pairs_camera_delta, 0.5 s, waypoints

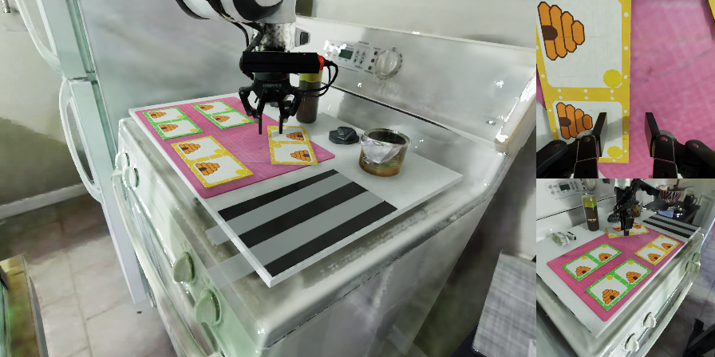R 6 -114 675, -2 83 56, -100 2 -5, 42. Camera 348, 4 -84 -54

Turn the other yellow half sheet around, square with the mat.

position x=+2 y=+24 z=+13 rotation rx=-1.6 ry=-0.4 rz=+0.4 grip=+1
